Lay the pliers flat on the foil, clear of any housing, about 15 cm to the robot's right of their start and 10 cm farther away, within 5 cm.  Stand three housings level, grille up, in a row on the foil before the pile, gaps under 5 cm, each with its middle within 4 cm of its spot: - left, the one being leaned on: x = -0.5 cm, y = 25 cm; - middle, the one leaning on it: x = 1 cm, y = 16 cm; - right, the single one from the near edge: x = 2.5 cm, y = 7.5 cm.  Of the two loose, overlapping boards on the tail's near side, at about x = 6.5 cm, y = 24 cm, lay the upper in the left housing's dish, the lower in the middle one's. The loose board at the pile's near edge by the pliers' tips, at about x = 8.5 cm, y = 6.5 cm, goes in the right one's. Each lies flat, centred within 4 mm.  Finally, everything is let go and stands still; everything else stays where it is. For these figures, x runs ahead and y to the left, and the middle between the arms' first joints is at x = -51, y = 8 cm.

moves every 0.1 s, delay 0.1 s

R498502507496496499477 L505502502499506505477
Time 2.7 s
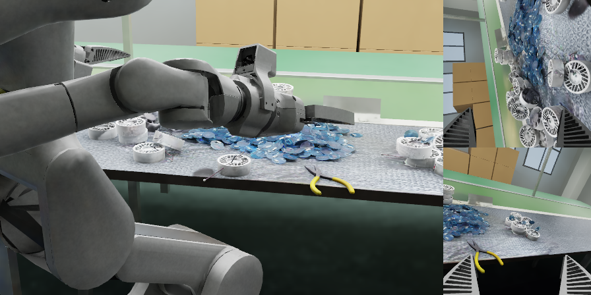C520 R538583497562535570578471445119e405548404 L437586582560539570472592473119e340547452

R495504514493491497477 L511505504499512510477
R493504524490485495490e542538472 L519500505500516512489e467533567
R492506530486482493500e559549472 L520500506500517513500e469531578
R491504534484479492500 L519501507500517514500
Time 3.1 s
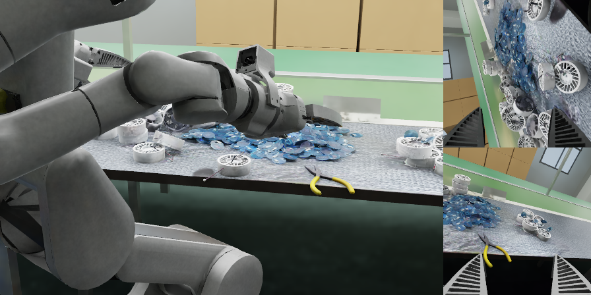C520 R535587503553542573584463461095e415557399 L440589583564550559455586475095e332555468

R490502536485479492500 L519501508500517514500
R493501535486479492500 L518501509500518514500
R492504536486479492500 L517501511500517514500
R494504535485480492500 L516501511501517514500e489473596
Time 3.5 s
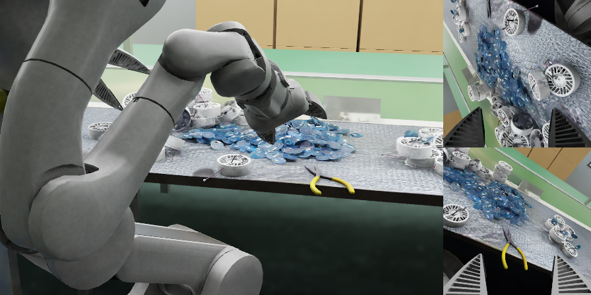C520 R530590516535555576587451496095e446575396 L447592585565564541435575486095e326561501

R495504534484480491500 L516501511501517514500e491457593
R498502533485480491500 L513505511500517515500
R499503532485480491500e611483528 L513505510500517515500
R500503532485481491500e615463529 L512503512501517515500e517437571
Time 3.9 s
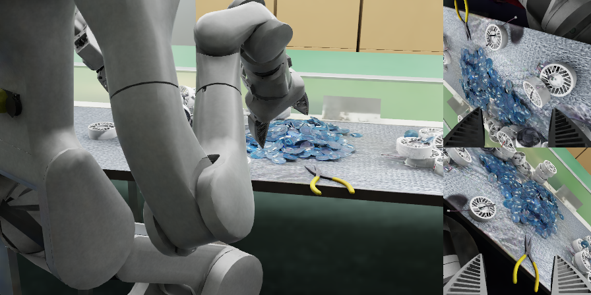C520 R523595529518569570579447532095e485580405 L453594587559577525421561502095e326548535

R506502529485481489500 L512502513501516515500e521421566
R509499530486481489500 L510506513501516515500
R506499532486481490500e572446553 L510504516501516515500
R507496534487482489500e560444557 L511500518502516514500
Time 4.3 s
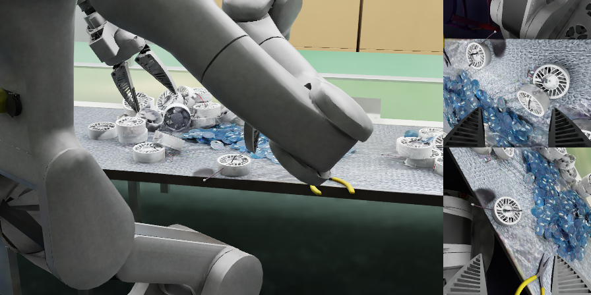C520 R517602539505583555560453565095e520566420 L458600586547588508413545520095e335524559

R508495536487481489500e548445562 L509493528504516514500
R503496538487480489500e536447565 L517492523502519514500e558509545
R499495539488480490500 L526493517501523514500e570486549
R494497536488480491500 L525494518502525516500e579463548
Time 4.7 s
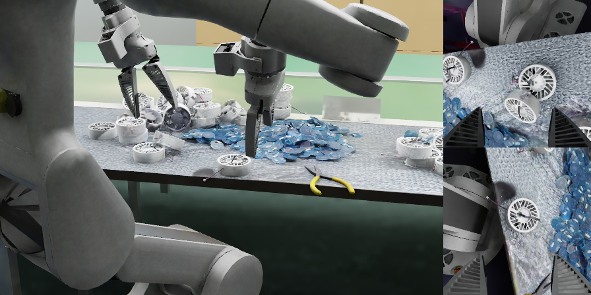C520 R514608548501593536534466587095e536548441 L457606589532595500410530532095e349517572

R488504531487479492500e505455563 L521496521503527518500e588451544
R485507527487479492500 L516497523503528520500e596445538
R484507527488479492500 L511498526504529521500e603443529
R481511521487480493500e481466558 L509496528504528520500e604446518
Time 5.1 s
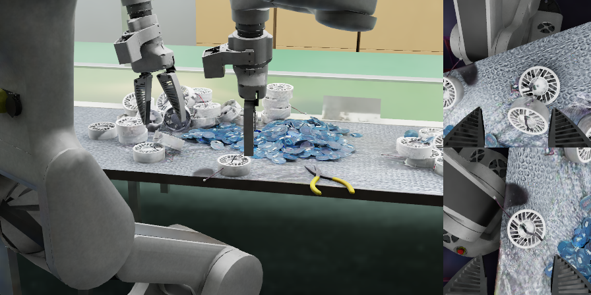C520 R509614557503599516505483598095e537533465 L461612587516598490416519550095e370512582

R482511520487481494500e474468556 L508495529505526519500e602455506
R487504520493487495500 L513491525505518512500e576469497
R489503515497492497500 L515494512502510505500
R494503505498497499500 L508500501500504501500
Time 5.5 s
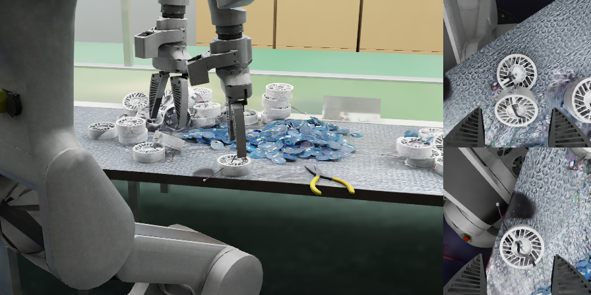C520 R503618563508600503484499599095e530524482 L462614595492599492430500572095e400500585

R499501501e497492506 L502501499
R500501499e500491503
R501497503
R501498502
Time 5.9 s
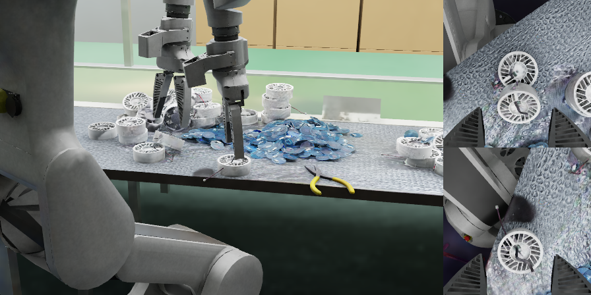C520 R502619563508600501482500598095e528522485 L463613595491599492432500574095e403499585

hold
hold
R499507501 L500509501
R499515501 L500517503500499500500
R499519500 L499521501
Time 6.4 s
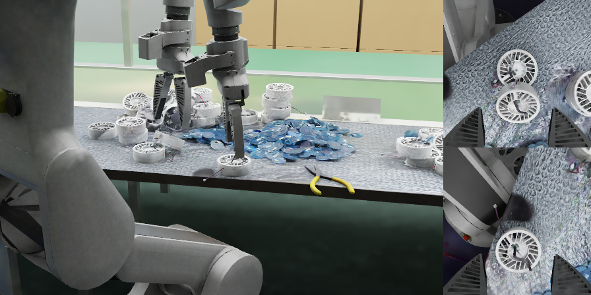C520 R502620564508600502482500598095e528522485 L464615596492599492432500573095e404500585

R499519499e498494504 L498521499499499501500e509500498
R499517499e498488505 L498518497e510496498
R502508504 L503510502
R501506503 L502508501
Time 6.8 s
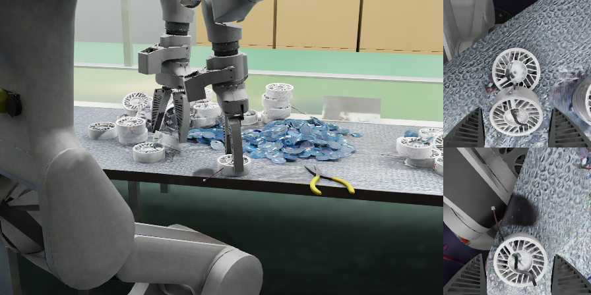C520 R502627563508600501482500598095e527522486 L463623595491599491431500573095e406502584

R500507500 L499509500
R499507499500500500495e498489504 L500506499500499500495e505492498
R499505498500500500495e498485505 L500503500500499500495e506489498
R501496504501499499490 L505495504501500499490
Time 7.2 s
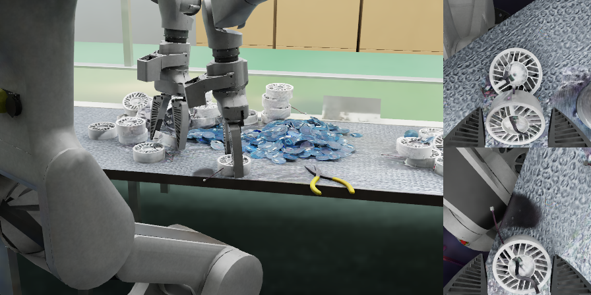C520 R502630563508600501482501598092e526520487 L461627595490599491431500572092e407502584

R501497503500499500490 L504496502501500499490
R500500500500500500490 L501499501501500500490
R500501499500500500490 L500500502501500500490
R499501499500500500490 L499500502500500500490
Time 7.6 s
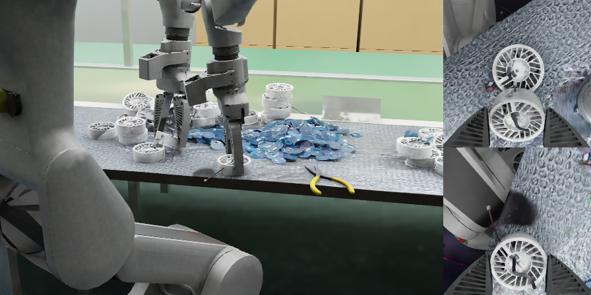C520 R502629564509600502482500598079e526518488 L463626595491599491431500572080e408500584

R500501499500500500490 L500500501500500500495
R500501499500500500495 L500500500500500500495
R500500499500500500495 L500500499500501500495
R500500499500500500495 L500500499500500500505
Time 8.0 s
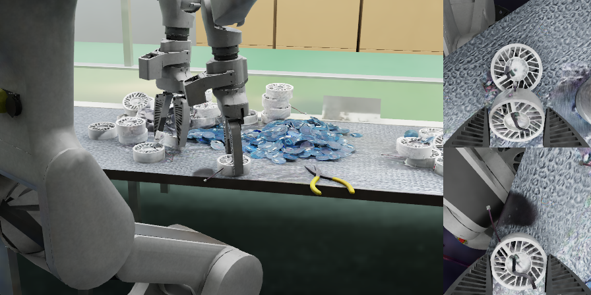C520 R502630564509600502482500598078e526518488 L463626596491599492431500572079e408500584

R500501499500500500505
hold
R502495500 L500494500
R504489500 L500489500
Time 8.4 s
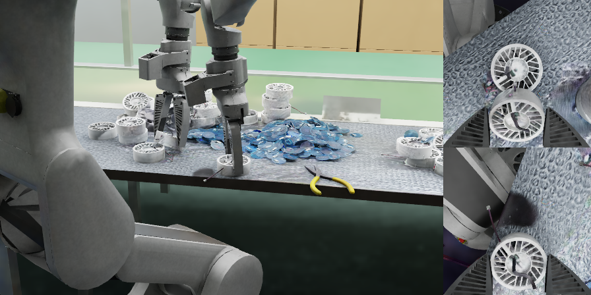C520 R502629564509600502482500598078e526517488 L463626595491599492431500572079e407500584

R513489503500492500500 L502482500504494497500
R519492506500483500500e506484496 L504479501509489495500
R526497506500479499500e505486496 L510482502512483493500e466475502
R524497509501478500500 L514487502513481492500e474479499
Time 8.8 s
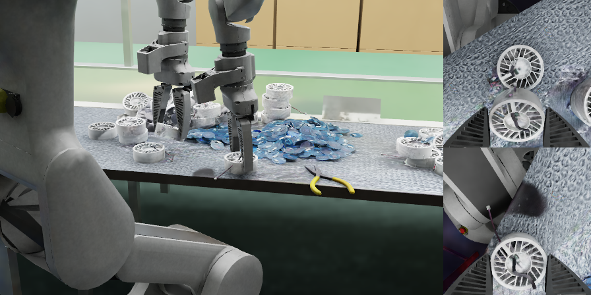C520 R507627564508600502467501594078e528515486 L463621595495600499424497565079e400495585

R517502507501484500500 L522489502515480490500
R513506504500491500500 L520495503515481491500
R506507502500496500500 L517500501514481492500
R502507500e498498503 L516501500514481493500e516500499
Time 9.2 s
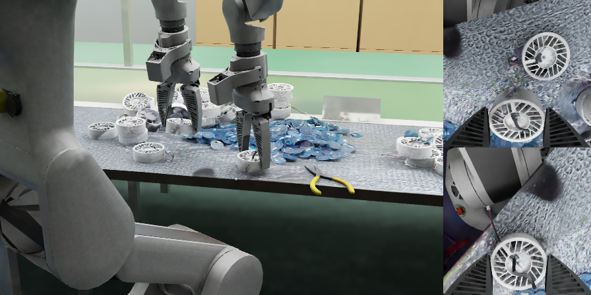C520 R513628566508600504450500587078e529513486 L471617597505598519409497541079e394491585

R500504500e498495503 L514503497511484494500e525497497
L517498500510487494500
L512497501506493496500
L503500498502498499500
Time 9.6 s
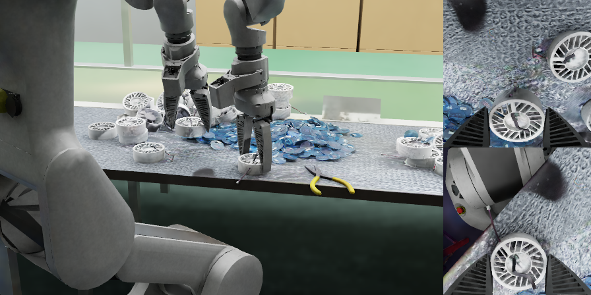C520 R514630566507600504449500586078e529513486 L476618597507593535402500520079e400491584

hold
hold
hold
hold
R500499501500500500516
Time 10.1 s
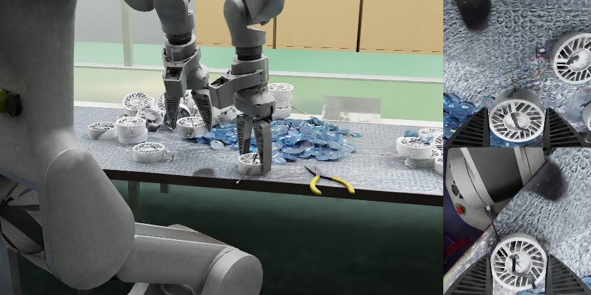C520 R514630566507600504449500586078e529513486 L477618597507593536402500520079e401492584

R500499501500500500516
R500492501500500500512
R500485500 Le510485495
R500479500500509500500 Le512481494
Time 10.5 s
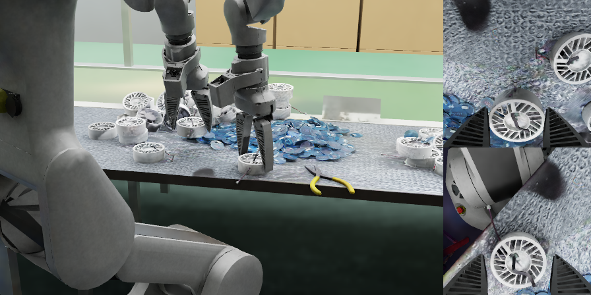C520 R514628566508600504449500586093e529512486 L476619596507593536402499520079e402491584

R500475501501517501500 L507493502
R505476500501524501495
R510479498501527501495e502483498 L497502500
R516486497501527500490e502487497 L505502494500498500500e518487492
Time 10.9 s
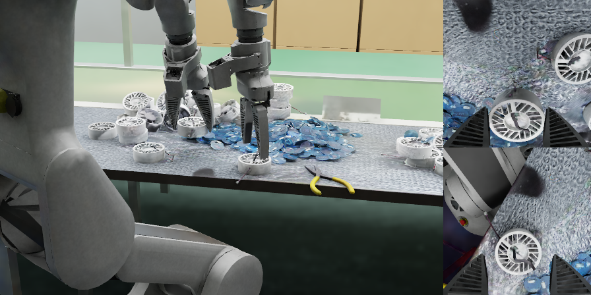C520 R514620566506600503473499596090e530508485 L477618596507593536402500520079e405488582

R521489498501527500490 L513502486500497499500e529488489
R520495496501527501490 L531499476501496498500
R522498494501528501490 L537502466501494499500
R521500494500528501490 L532519465501493500500
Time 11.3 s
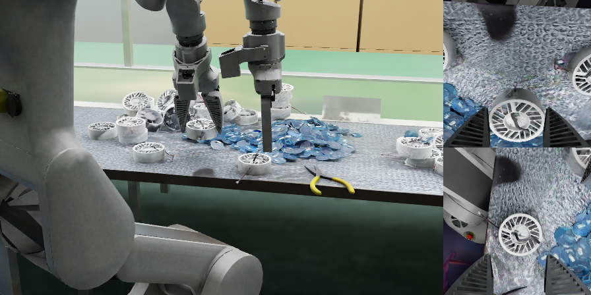C520 R521616564506600501510498599073e531505484 L485618590507593536401502514079e415487579

R521501493500528501490 L526533469500493500500
R521502493501528501490 L513531480499495501500e536516481
R519501494501527502491 L506523489e523505486
R521502493500528502500 L503510499
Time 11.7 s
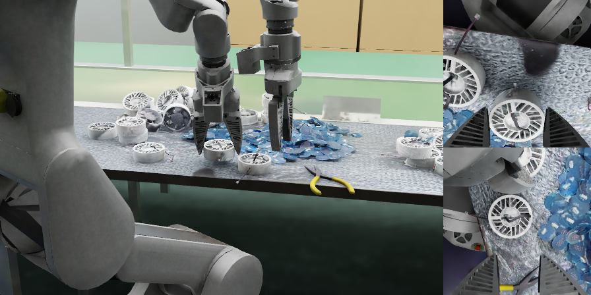C520 R529616562505600500547497588056e532508483 L494627579504593536400502506079e430494573

R521502493500528502500 L502506501
R521503492500528501500 L498505501
R521503492500528501500 L498503501
R520504491500528502500 L498501502e506492493
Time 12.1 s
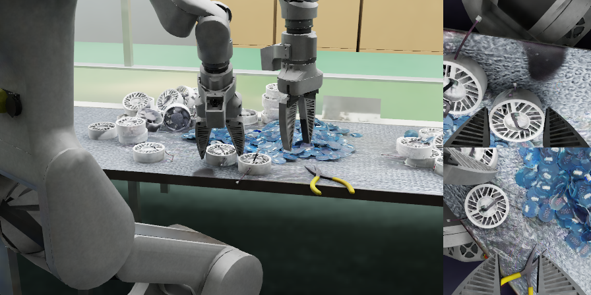C520 R537616560503600500577498564054e531511483 L495629579504593536400502506079e432494571

R520505491500528502500 L498501502e507491493
R520506490500528502500 L500498503
R519507490500528502500 L500499503
R514507491499519501500 L499500503
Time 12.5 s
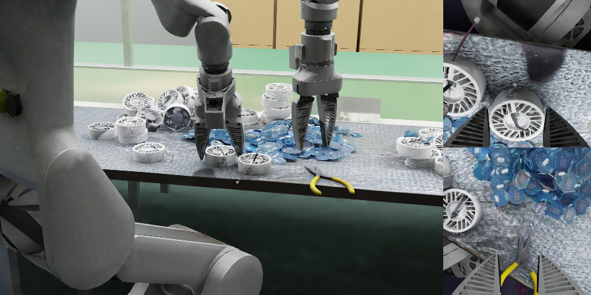C520 R546616558501600501595499531054e530516484 L494630579504593536400502506079e433493570

R510507492499511501500 L499500502
R502504497500505501500
R500503497e500497500 Le504495496
R499502498e501496500 Le503496496
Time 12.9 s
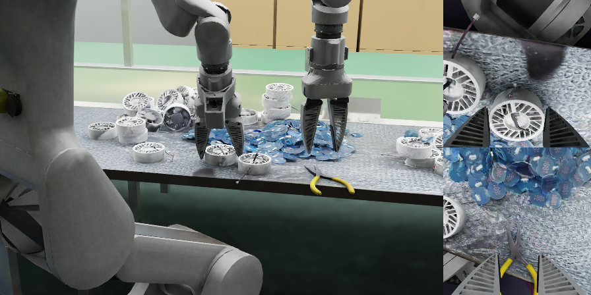C520 R549618556500600500599500517054e528519485 L494630579504593537400502506079e434492570

R502497503
R500498502
hold
hold
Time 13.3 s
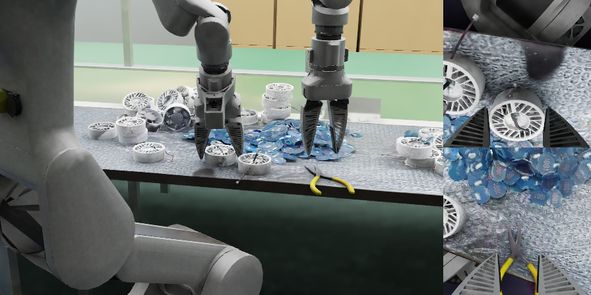C520 R549618556500600500599500516054e529518485 L494630579504593537400502506079e434491569

hold
L500500500500500500515
L500499500500500500515
L500493500500500500511
L500486500
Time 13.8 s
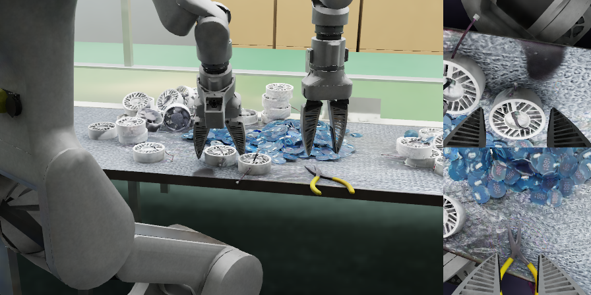C520 R550618556500600500599500516054e529518485 L494629579504593537400502506092e434491569

L497477500499500500500
L496470500497500500500
L475476503493499501500
L455485506490499501500
